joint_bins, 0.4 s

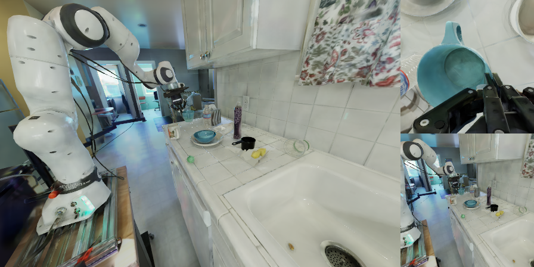R joints 5 13 25 -111 -21 129 -21, 576 271 371, 21 -8 -97, -87 45 -23, 4. Camera 214 -600 585, 46 80 -38, 85 -52 -7

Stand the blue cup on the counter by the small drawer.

143 147 128 147 118 122 146 0
